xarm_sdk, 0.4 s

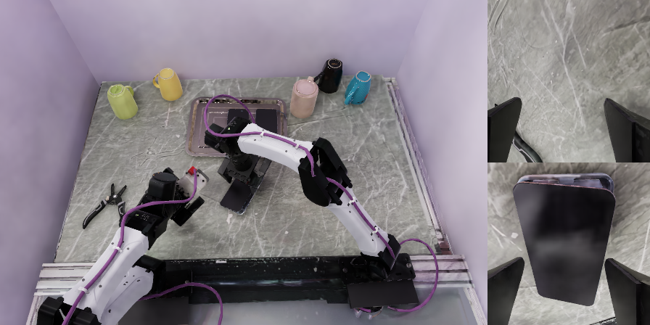R 282 46 35, 9 -17 -98, -54 -84 9, 84. L 231 249 82, 69 -17 -70, -60 -67 -43, 85. Camera -187 61 965, 51 -2 -86, -7 -100 -2
right.set_servo_cartesian([282.1, 46.1, 35.3, 174.7, -9.7, -31.8])
right.set_gripper_position(838)
left.set_servo_cartesian([230.6, 249.0, 81.8, -148.4, -34.8, -61.1])
left.set_gripper_position(848)

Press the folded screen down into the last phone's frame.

right.set_servo_cartesian([279.7, 43.5, 21.3, 172.9, -9.6, -31.5])
right.set_gripper_position(850)
left.set_servo_cartesian([230.6, 249.0, 81.7, -148.3, -34.9, -61.1])
left.set_gripper_position(850)
